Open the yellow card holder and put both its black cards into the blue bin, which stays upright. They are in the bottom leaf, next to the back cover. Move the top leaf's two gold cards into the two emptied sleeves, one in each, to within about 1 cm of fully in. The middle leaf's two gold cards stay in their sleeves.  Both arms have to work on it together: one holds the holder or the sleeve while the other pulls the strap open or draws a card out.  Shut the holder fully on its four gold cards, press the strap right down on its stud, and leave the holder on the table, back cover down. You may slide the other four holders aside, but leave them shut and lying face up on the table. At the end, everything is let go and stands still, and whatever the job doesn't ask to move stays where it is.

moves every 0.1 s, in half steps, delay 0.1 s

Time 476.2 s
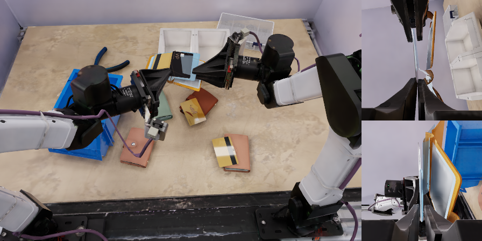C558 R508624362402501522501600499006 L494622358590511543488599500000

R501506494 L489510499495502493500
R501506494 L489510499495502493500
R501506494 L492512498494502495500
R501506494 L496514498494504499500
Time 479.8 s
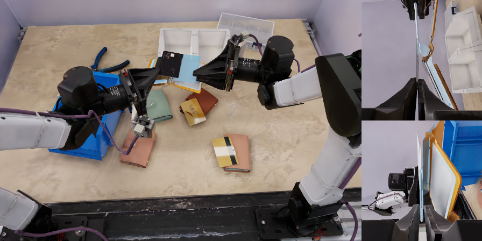C558 R509626361402502521501600497006 L487623360590507543493600498000

R498496499 L479494496
R499494502 L487500491498504504500
R500494504 L497510487495508504500
R500494504 L504516484495508506500
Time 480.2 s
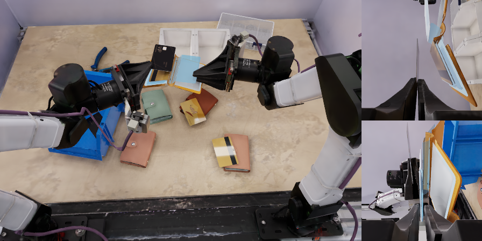C558 R509626361402502520501600497006 L483620362589504546495600501000

R500494504 L506518485493508505500
R500494504 L506518485493508505500
R501494503 L506518485493508505500
R501494503 L505518487493506505500
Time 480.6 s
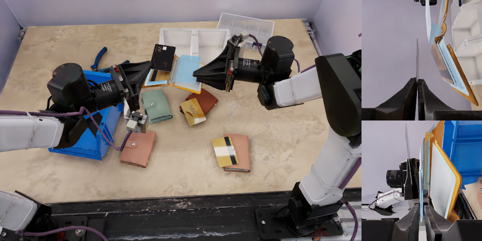C558 R509626361402502520501600497006 L483619362589504544495600501000

R501494503 L503518490493504505500
R499494502 L501516494494502504500
R499494502 L500514496
R499496502 L501508498
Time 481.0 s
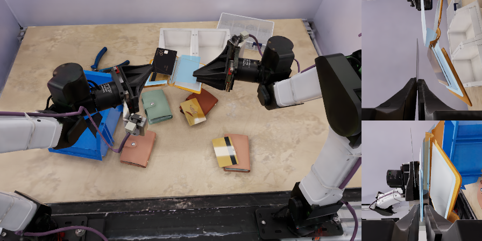C558 R509626361402502520501600497006 L483621360590507542493600499000

R501494503 L500504500
R499496502
R499496502
R499496502
R501496503
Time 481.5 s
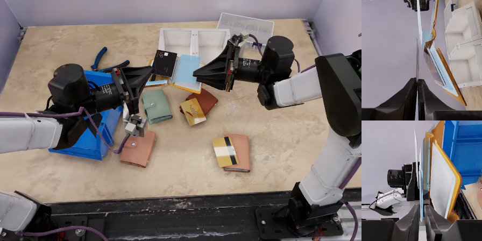C558 R509626361402502520501600498006 L483622360590508542492600498000

R501496503
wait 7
L490470502
L480442503
L456424493487488507500
L438412481478478513500
L415434461459462524500
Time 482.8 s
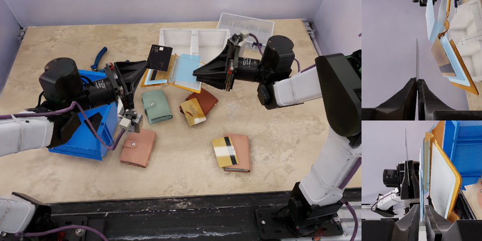C558 R509625361402501521501600498006 L480614360589508545492600497000

L395474451440450534500
L381534455421440540500
L373578458410434544500
L368616464407430546500
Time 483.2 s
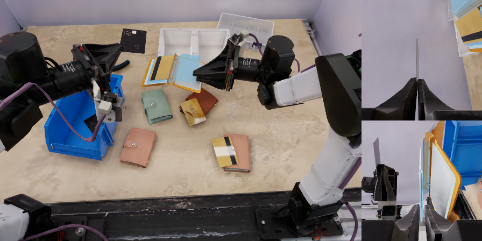C558 R509625361402501521501600498006 L468599354578522559486597482000

L365632465409430546500
L364628466415430544500
L363618468419430544500
L393616472441446533500
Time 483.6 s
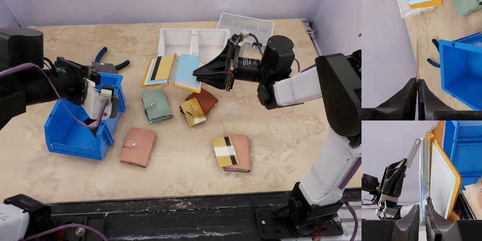C558 R509625361402501521501600498006 L451614351550560563480578441000

L425616475460462522500
L455624479478478513500
L475630487487488507500
L487616503498492504500
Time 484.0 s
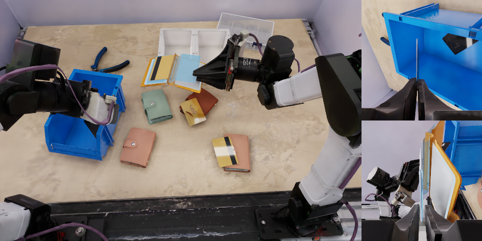C558 R509625361402501521501600498006 L441633347531579554483560422000

L494600515505494498500
L497568523508494497500
L499542524511496497500
L502512523511496497500
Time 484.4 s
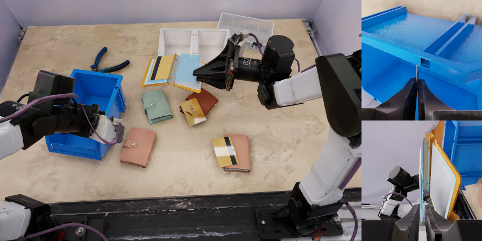C558 R509625361402501521501600498006 L440651346528581551483557420000

L500500518508496497500
L497496510
L495500504
L496502500
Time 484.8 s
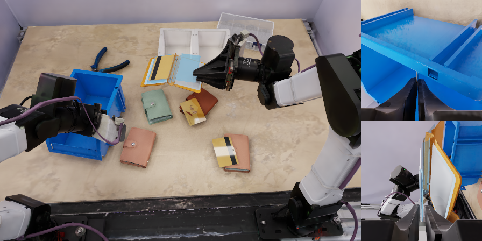C558 R509625361402501521501600498006 L440652349529578555484561422000

L494502499
L494502499
L496502500
L496502498
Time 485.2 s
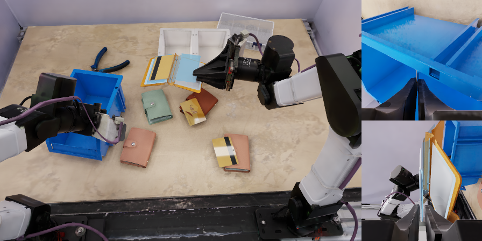C558 R509625361402501521501600498006 L440652349529578555485561422000

hold
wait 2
L501502498500500500514
L501504498500500500509
L500504500500500500514
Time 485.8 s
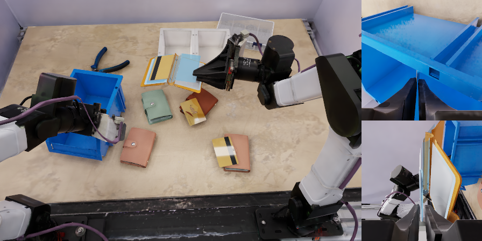C558 R509625361402501521501600498006 L440652349528578555485561422006

L501506498
L499500493500502500510
L499494488500502500506
L497466483
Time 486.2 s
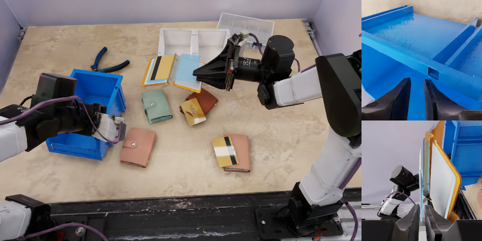C558 R509625361402501521501600498006 L440652349528578555485561422018

L495442475
L498404481500502500493
L502370496500502500493
L507358504498502499491
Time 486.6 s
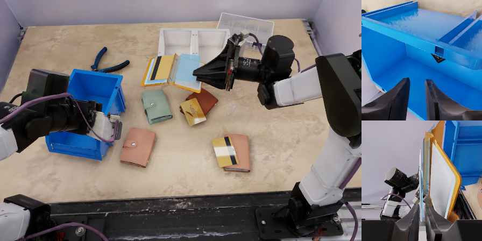C558 R509625361402501521501600498006 L439646346528578556486561422019

L508366497495502502500
L524384492499516502495
L541392490507530504500
L561392491519544503492
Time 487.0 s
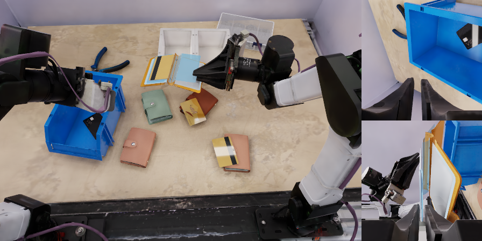C558 R509625361402501521501600498006 L440620351530573561486566426007

L578384497527556500495
L562416498521546502500
L542450497513532502500
L526482493504520502500
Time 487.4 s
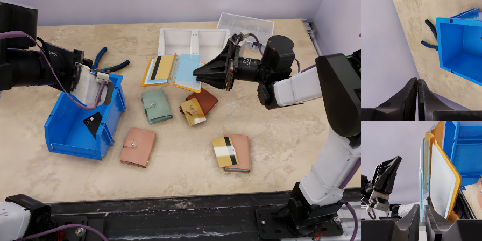C558 R509625361402501521501600498006 L448605351541566562474574438000

L520492492502516501500
L519488494502512501500
L519486494503512499500
L516488495503508499500
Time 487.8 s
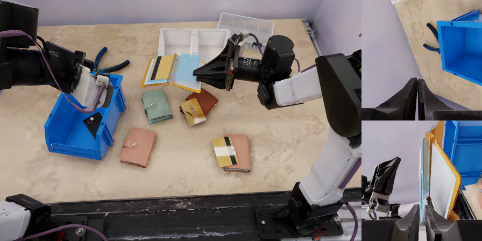C558 R509625361402501521501600498006 L449605351543567561470574439000

L511490497503506499500
L504496497
hold
hold
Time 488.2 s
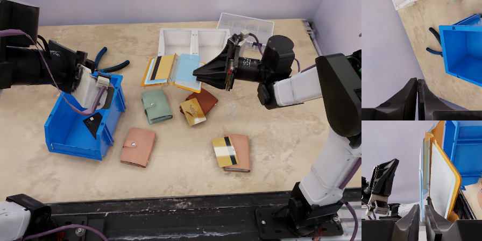C558 R509625361402501521501600498006 L451603350545566560468574441000

hold
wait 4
L537502516515518497500
L577506530530538495500
L610512545543556495500
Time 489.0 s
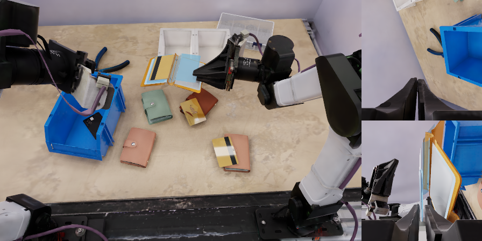C558 R509625361402501521501600498006 L453603351547565560467576444000

L628518552550566494500
L635510560556570492500
L640504560559572490500
L636504550555564490500
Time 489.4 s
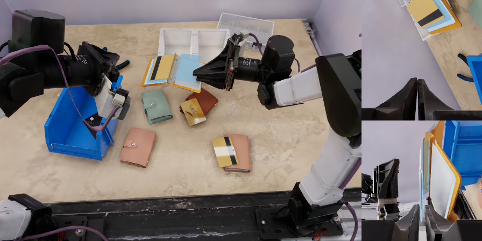C558 R509625361402501521501600498006 L469608357565554554455584470000

L628508536550558490500
L613520517539540491500
L596532506526524493500
L582544497516512495500
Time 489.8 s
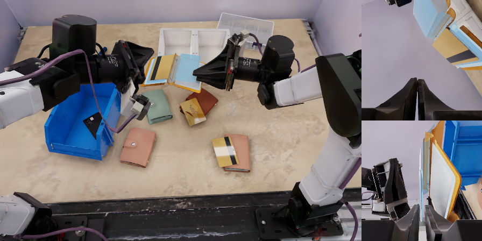C558 R509625361402501521501600498006 L487611363579542544454589498000

L575550498512504495500
L543542504508496497500
L518530509504492497500
L498514513504490497500
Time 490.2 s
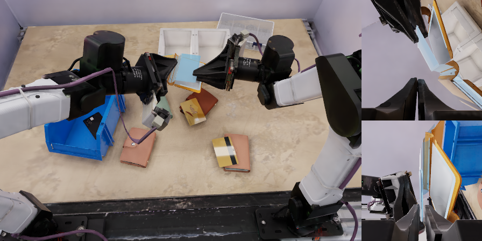C558 R509625361402501521501600498006 L498617361583540539455589505000

L495510511502492496500
L494516508499492497500
L493520505498494499500
L494520504497494501500
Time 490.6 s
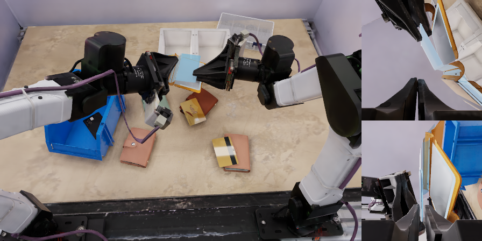C558 R509625361402501521501600498006 L499616362583537542456590507000

L495516504
L498508504
L500504500
hold
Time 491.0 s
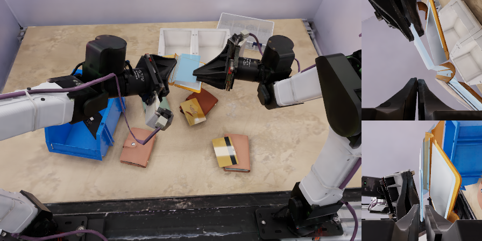C558 R509625361402501521501600498006 L498618363582538544456590505000

hold
hold
R500500500500500500506
hold
hold
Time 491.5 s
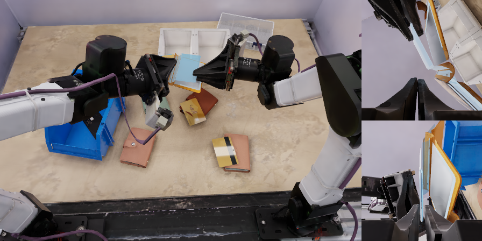C558 R509625361402501521501600498006 L498618363581538544456590504000

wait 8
L507508504
L512514506
L514516507
L514516512
L512510513
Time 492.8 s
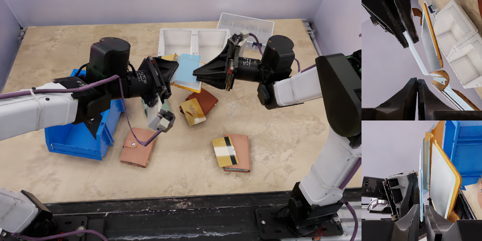C558 R509625361402501521501600498006 L499621362581540542455589504000

L509502514
L506500510
L505504507
L504508506
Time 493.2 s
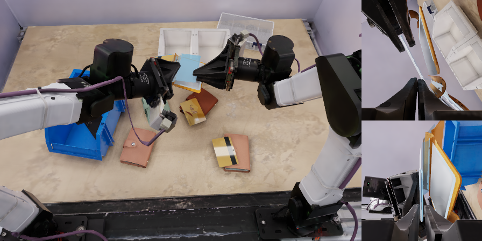C558 R509625361402501521501600498006 L500622363581539543455589504000

L504512506
L504514506
L502518505
L502518505
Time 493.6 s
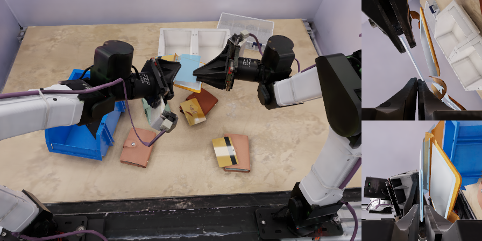C558 R509625361402502521501600498006 L501622363582538543456590505000

L500518504
L500518504
L499518502
L499518502
